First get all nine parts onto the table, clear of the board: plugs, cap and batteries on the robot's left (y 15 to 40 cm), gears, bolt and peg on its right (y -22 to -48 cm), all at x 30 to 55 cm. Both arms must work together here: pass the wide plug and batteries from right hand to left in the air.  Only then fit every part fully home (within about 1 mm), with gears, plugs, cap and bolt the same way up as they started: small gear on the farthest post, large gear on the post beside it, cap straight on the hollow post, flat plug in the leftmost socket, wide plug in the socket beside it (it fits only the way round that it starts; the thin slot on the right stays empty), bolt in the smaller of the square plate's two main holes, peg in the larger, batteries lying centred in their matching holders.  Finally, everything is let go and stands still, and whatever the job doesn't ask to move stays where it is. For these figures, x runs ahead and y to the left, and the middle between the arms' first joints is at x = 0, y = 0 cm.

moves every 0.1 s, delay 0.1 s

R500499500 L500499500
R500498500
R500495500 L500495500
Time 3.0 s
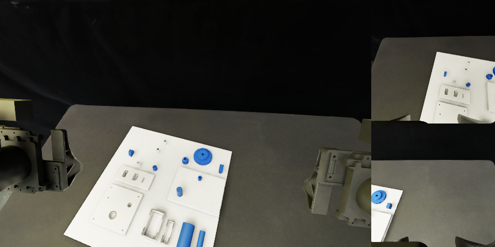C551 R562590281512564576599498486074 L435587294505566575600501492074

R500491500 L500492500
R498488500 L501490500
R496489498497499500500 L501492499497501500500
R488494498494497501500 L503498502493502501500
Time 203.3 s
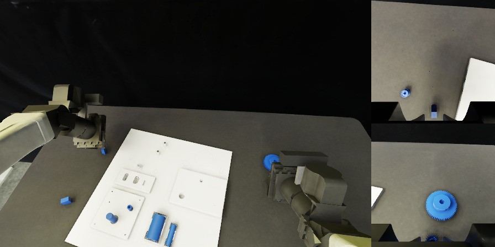C551 R562641305506558581600500493035 L426635334499588547600501501028

L500513500
L500514499
L500514499
L500512498
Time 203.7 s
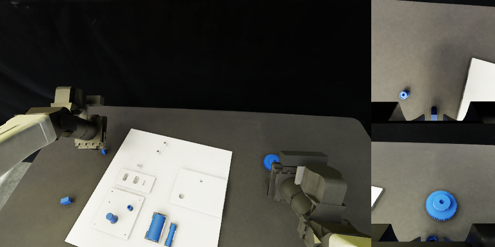C551 R562641305506558581600500493035 L426637334499588548600501501028

L500509499
L500508499
L500507499
L500508498
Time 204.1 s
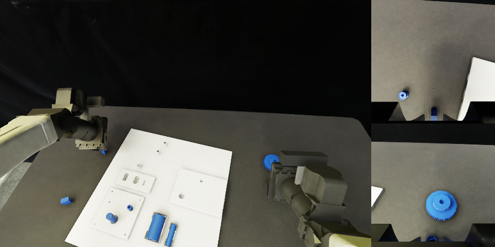C551 R562641305506558581600500493035 L426637334499588548600501501028

L500507498
L500506498
L500502500
hold
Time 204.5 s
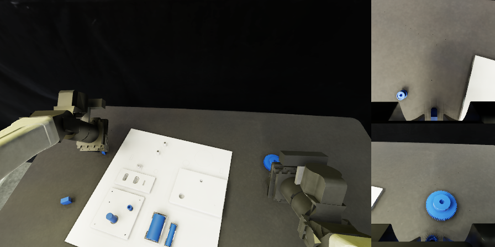C551 R562641305506558581600500493035 L426639333499588547600501501028

hold
hold
L499499500500500500471
L499499500500500500471
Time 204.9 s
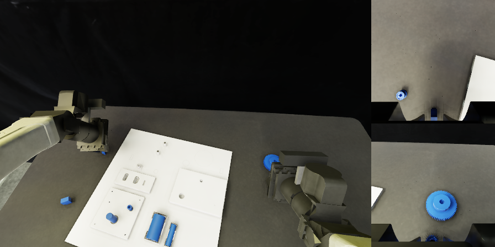C551 R562641305506558581600500493035 L426639334499588547600501502015

L500499500500500500484
L500499500500500500493
L500499500500500500493
L500499500500500500493
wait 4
L500493500
L500487500
L503476498500501501493
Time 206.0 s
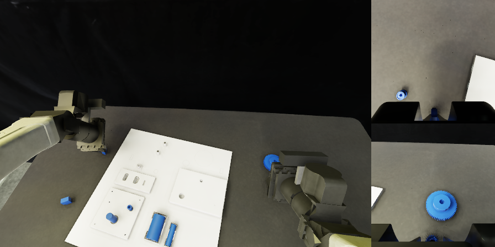C551 R562641305506558581600500493035 L426639333499589546600501502007

L506464497501502502493
L512460490501505504493
L518457483501507507493
L525462474502510510493
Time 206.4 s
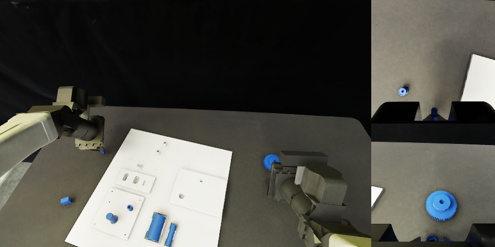C551 R562641305506558581600500493035 L428635331497590544600503500007

L529469469502512512493
L528481464500513514493
L526489465499512515493
L523491466499512516493
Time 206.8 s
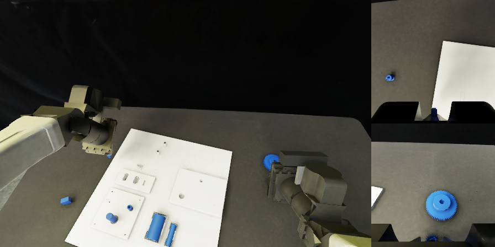C551 R562641305506558581600500493035 L439629322493589544598514486007

L521490467500511516493
L511486479502507512493
L509485481502506511493
L508485483502505510493
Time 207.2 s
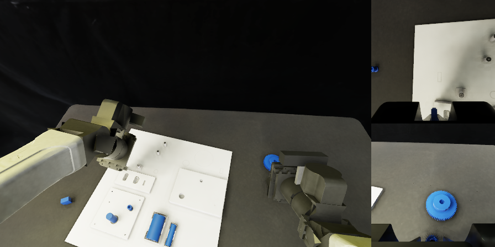C551 R562641305506558581600500493035 L448630313487589544593526475007

L504487484501504508493
L504492485501504507493
L504496487501504506493
L500495491501502504493
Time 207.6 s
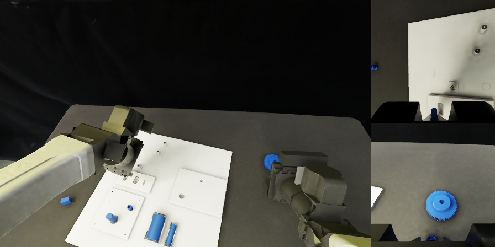C551 R562641305506558581600500493035 L450631309482589543590532472007

L500496496502502502493
L499497500503501501493
L499499500503501501493
L499500500503501501493
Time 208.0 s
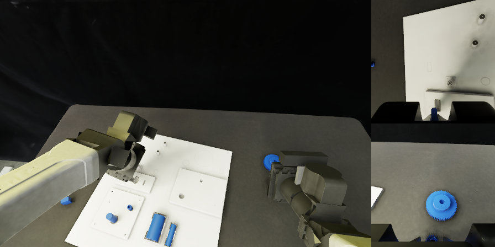C551 R562641305506558581600500493035 L450633307481589542590534471007

L500500502504501500493
L501501502503501500493
L501500503503501500493
L502499503503501500493
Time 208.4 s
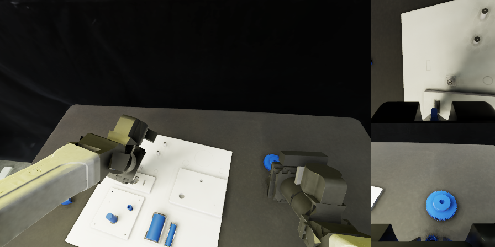C551 R562641305506558581600500493035 L449634307480588543590534471007

L501499502503501500493
hold
hold
L501497501
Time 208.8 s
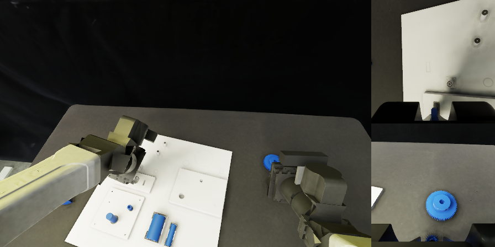C551 R562641305506558581600500493035 L449635308481588543590534471007

L501496501
L501496501
L501496500
L500496501
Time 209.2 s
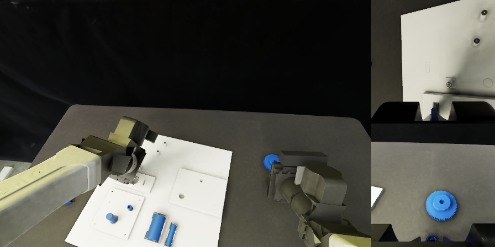C551 R562641305506558581600500493035 L450635308480588544589534471007

L500496500
L500495501
L500495501
L500497501
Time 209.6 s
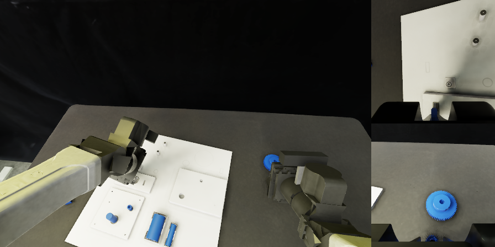C551 R562641305506558581600500493035 L450635308481587545589535471007

hold
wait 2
L499502500
L498503501
L498505501499500500493
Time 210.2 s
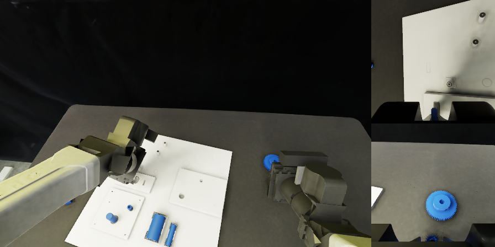C551 R562641305506558581600500493035 L450634308481587545589535471007

L498507500
L499508499498500501493
L499510499
L498511499497499501493
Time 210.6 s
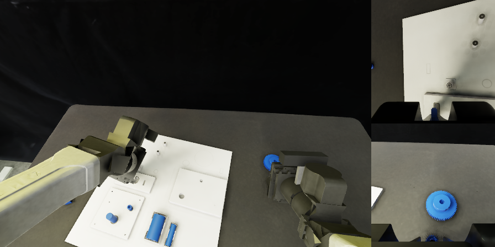C551 R562641305506558581600500493035 L450634308481587546589535471007

L497513499497499501493
L498513499497499501493
L498513499496499501493
L498513498496499501493
L498514498496499501493
L501514498496500501493
L503514498497501501493
L504512499
L505508500
L506508501
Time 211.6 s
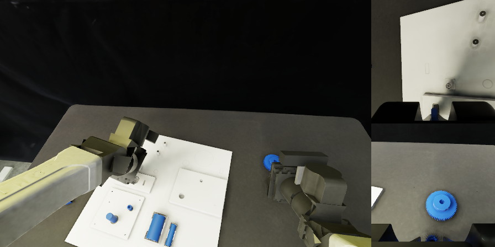C551 R562641305506558581600500493035 L450636308481587545589535470007

L506508501499501500493
L506508502
L507507503500501499493
L507507502
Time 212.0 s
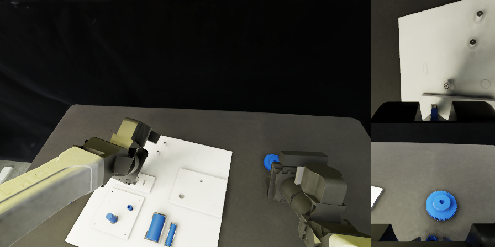C551 R562641305506558581600500493035 L451636308480587545589535470007

L506507502
L506508501
L506508501
L506508500
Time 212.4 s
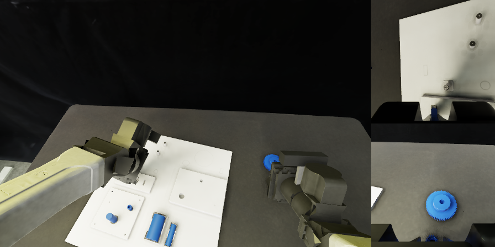C551 R562641305506558581600500493035 L451636309480587546588536470007

L505508500
L505507500
L505505499
L505504499
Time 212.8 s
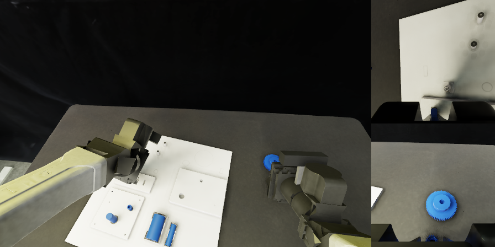C551 R562641305506558581600500493035 L451637309479586546588537470007

L505503499
L505503499
L504503499498501492493
L503503499498501485493
L501503499497500478493
L501504498496500472493
L501504498497500472493
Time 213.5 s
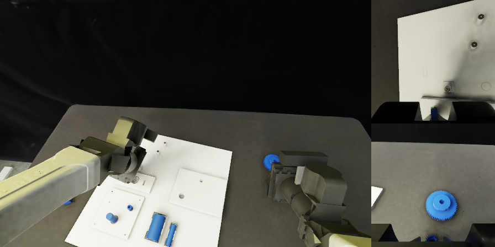C551 R562641305506558581600500493035 L450637309491589544592524470007

L500505497497500474493
L500504497498500479493
L500503497498501484493
L500501497499501490493
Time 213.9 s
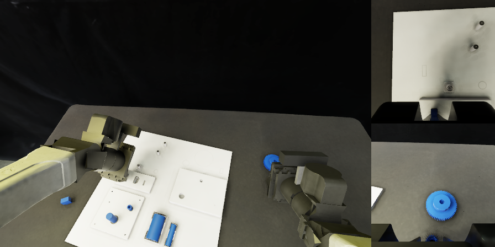C551 R562641305506558581600500493035 L450638309510591541596502472007

L499501497500500495493
L499501497
L499501497
L499501497
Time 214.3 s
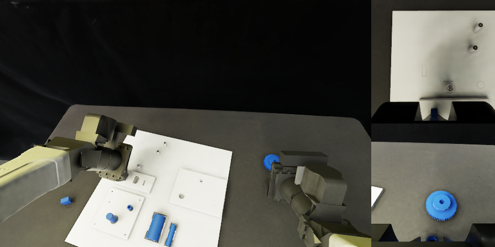C551 R562641305506558581600500493035 L450638309513591540596499472007

L499501497
L499501497
L499501497
R500500500500500500465 L499499497
R500500500500500500465 L499497497
R500500500500500500479 L499497497500500498516
R500500500500500500488 L499497497500500498516
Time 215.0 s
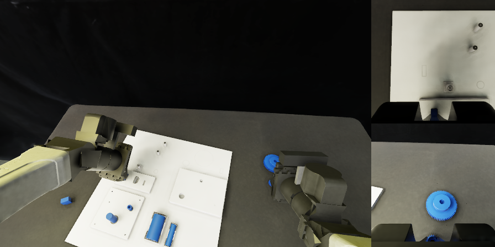C551 R562641305506558582600500493013 L450638309513591540596499472007

R500500500500500500488 L499497497500500498515
R500500500500500500488 L495497497
L493498498
L492497498
